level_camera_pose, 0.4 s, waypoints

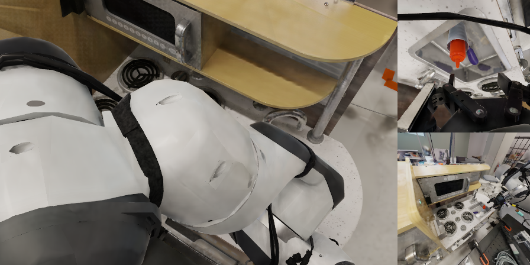R 108 831 275, -24 79 57, -92 0 -39, 75. Camera 913, 0 87 49, 100 0 0
R527708319476579557408500461075

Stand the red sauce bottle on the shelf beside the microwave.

R535711315481560578403500476075
